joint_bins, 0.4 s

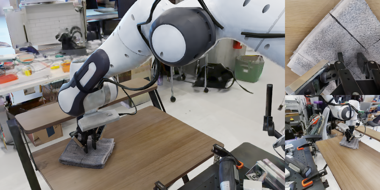R joints 20 66 -9 -73 12 139 9, 708 169 31, 1 1 -100, 1 100 1, 30. Camera -46 502 637, 71 -55 -43, -61 -79 0

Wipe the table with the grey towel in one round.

99 124 129 117 128 136 97 84
